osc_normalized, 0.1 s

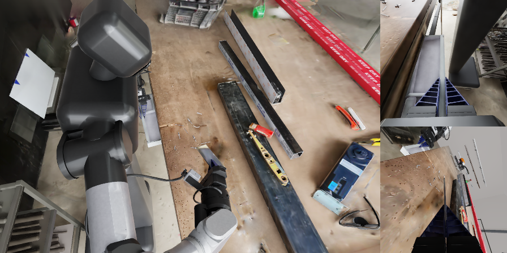R 310 -135 95, 11 95 -31, 52 21 83, 4. L 52 278 -68, 9 -79 -60, -99 -11 0, 14. Camera 151 -557 871, 11 61 -79, 98 -18 0

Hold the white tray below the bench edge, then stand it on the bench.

[0.000, 0.000, 0.000, 0.000, 0.000, 0.000, 1.00, 0.006, -0.002, -0.001, 0.003, 0.001, 0.011, 1.00]
